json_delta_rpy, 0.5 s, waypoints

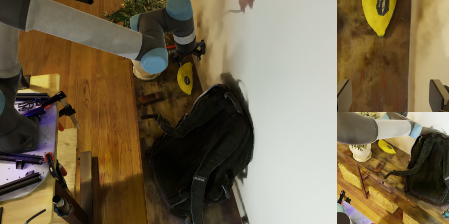R 699 126 615, 21 16 -96, 98 -2 21, 62. Camera 469 -583 1333, 11 56 -82, 98 -20 0

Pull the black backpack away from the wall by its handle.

{"arm": {"position": {"x": -8.8, "y": -37.7, "z": 71.4}, "rotation": {"roll": -2.3, "pitch": -2.7, "yaw": 3.5}, "grip": 0.61}}
